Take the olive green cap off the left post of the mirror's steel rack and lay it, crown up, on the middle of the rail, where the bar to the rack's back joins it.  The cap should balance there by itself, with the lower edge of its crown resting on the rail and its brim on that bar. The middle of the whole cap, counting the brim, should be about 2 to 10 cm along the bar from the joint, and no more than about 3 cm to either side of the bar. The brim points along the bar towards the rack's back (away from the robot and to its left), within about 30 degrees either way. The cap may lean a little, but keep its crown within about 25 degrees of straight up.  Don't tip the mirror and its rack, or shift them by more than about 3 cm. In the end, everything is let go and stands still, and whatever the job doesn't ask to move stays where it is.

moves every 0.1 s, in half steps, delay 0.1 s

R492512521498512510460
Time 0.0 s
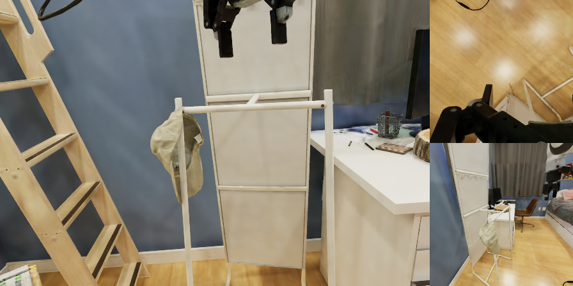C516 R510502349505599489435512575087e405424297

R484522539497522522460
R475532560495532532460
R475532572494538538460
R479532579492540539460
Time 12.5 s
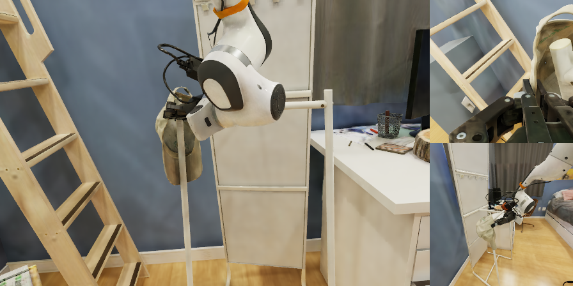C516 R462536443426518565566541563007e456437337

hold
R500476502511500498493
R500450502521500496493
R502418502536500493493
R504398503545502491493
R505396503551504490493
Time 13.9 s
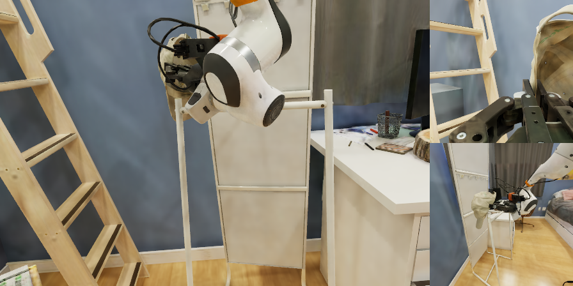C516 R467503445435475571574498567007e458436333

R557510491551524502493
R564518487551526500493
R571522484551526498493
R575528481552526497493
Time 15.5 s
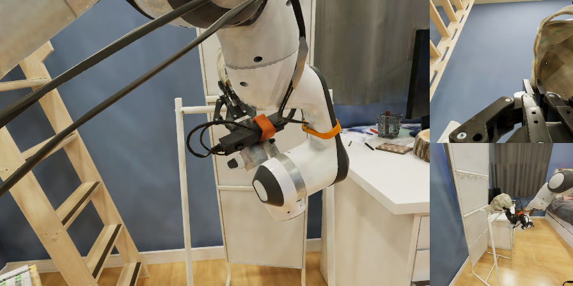C516 R502515430464421549593468518007e491478340

R507558504515500499493
R503550505511500498493
R498546508507498497493
R496544511505498497493
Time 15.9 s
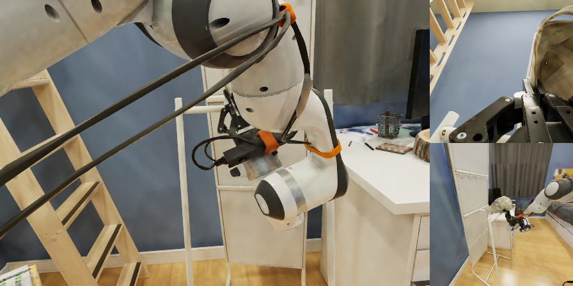C516 R505520430466418545594469515006e493487341

R493544515
R490544516
R489540514
R487536512
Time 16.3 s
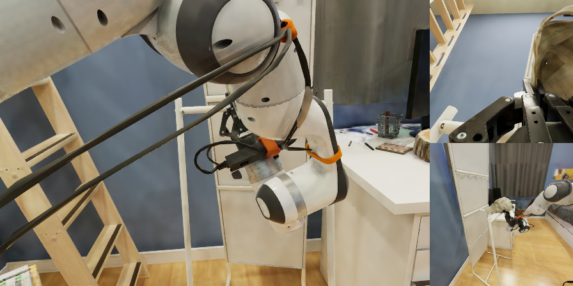C516 R506522431466417544594469514006e493491342

R485534511
R485530511
R484528509
R486522507
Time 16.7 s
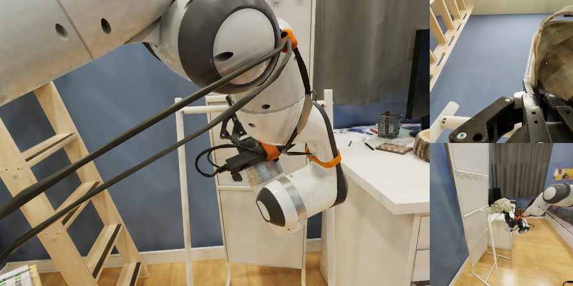C516 R506524432466417543594469514006e493493342

R489518506
R493514503
R496512499
R498508498
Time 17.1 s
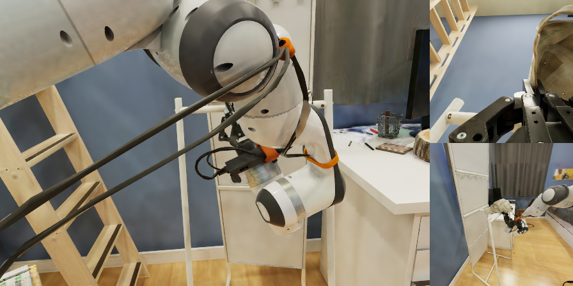C516 R504526433464417542593468516007e493495343

R498508498
R498508498
R498506498
R498506498
R498506498
R500506498
R500506498
R500506498
R500506498
R500506498
R500504498
R500504498
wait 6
R500502498498502500514
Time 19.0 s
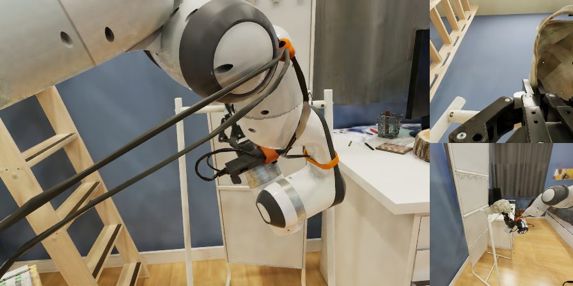C516 R504526433464417542593467516007e493495343

R500502498498502500513
R500502498498502500513
R502492502
R501482506
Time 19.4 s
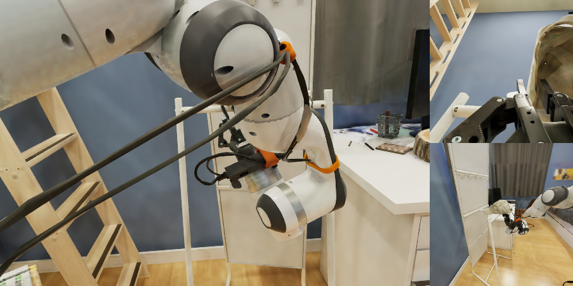C516 R504529432464418544593467516020e493496343

R501480506
R501480506
R501482506
R503486505
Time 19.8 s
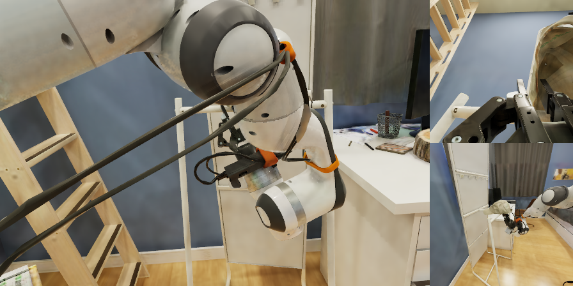C516 R504528432464417543593467516020e493496343

R504492503
hold
R507516485
R510532469
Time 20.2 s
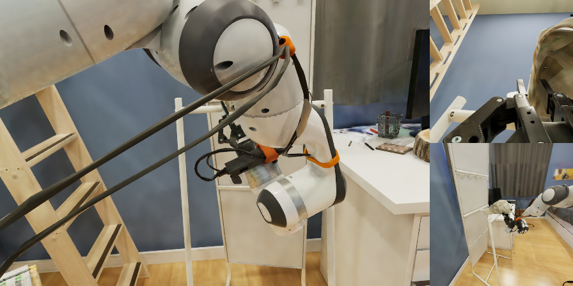C516 R504526432463418543593466516020e493495343

R510540453500500502540
R508542442500500502540
R502538441502498500540
R498530442506498501540
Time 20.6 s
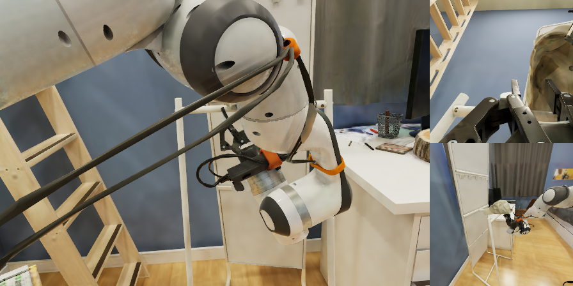C516 R505530428464419546593467516037e494495341

R496524450506498501540
R494520458508498500537
R494518462508498500527
R494516462508498500518
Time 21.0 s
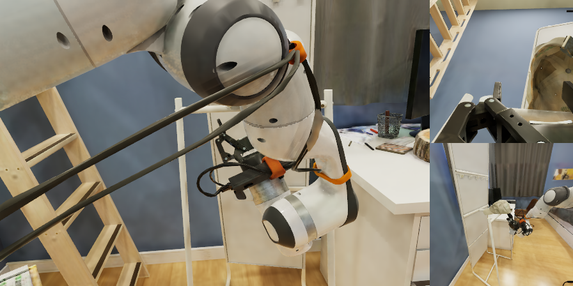C516 R506533424465419546593468515074e495496339

R494518462506496499509
R494518460506496499500
R495516464506496501500
R496512471508498502500
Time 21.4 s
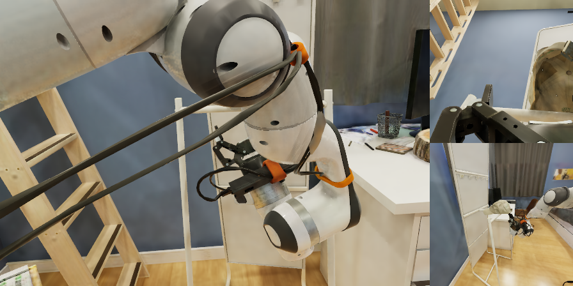C516 R506534421464419546593467516087e495497338

R495510474508498502500
R494510478508498500500
R494508478508498500500
R494508478506496499500
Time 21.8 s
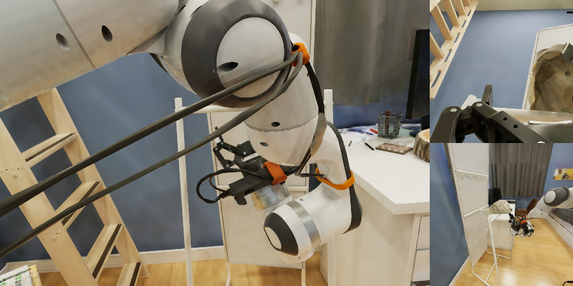C516 R506534420464419546593468515087e496497338

R497510483506498501500
R500508490
R501506496
hold
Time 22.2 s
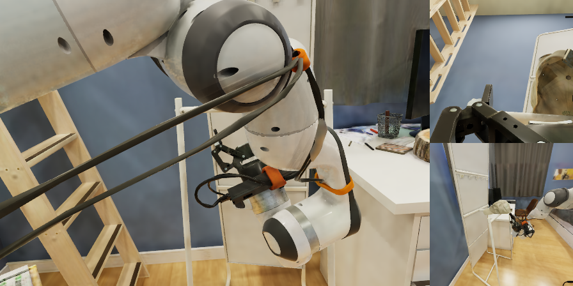C516 R505535418465417544594468515087e496498338

hold
hold
hold
hold
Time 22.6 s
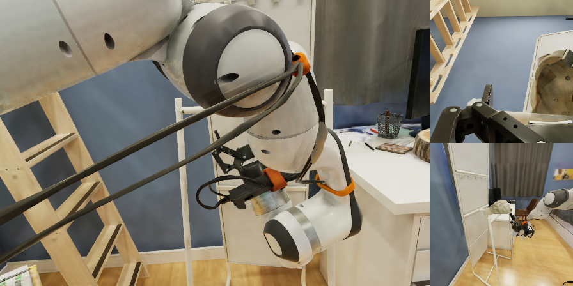C516 R505535418464417543593468515087e496499338

hold
hold
hold
hold
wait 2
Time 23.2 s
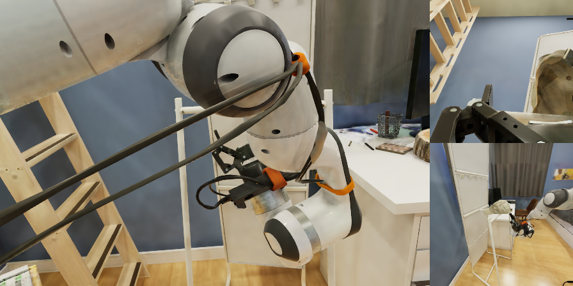C516 R505535418464417543593467515087e496499338

hold
hold
hold
hold
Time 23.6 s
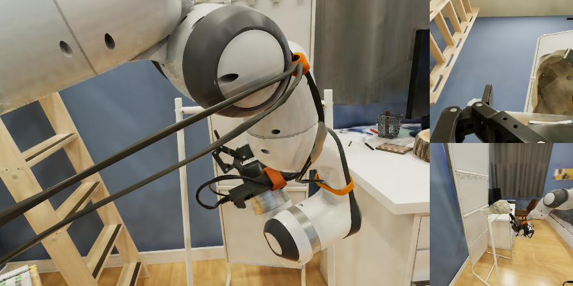C516 R505535418464417543593467515087e496499338

hold
hold
hold
hold
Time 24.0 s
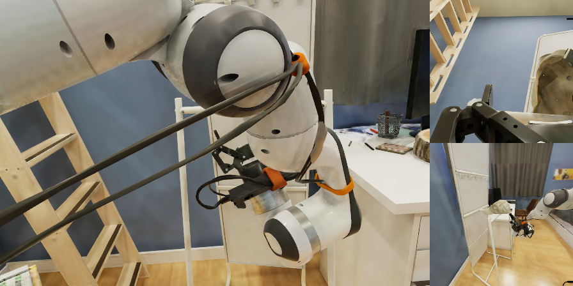C516 R505535418464417543593467515087e496499338

hold
hold
hold
hold
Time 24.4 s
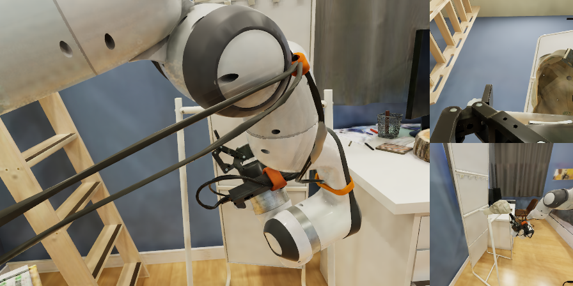C516 R505535418464417543593467515087e496499338

done
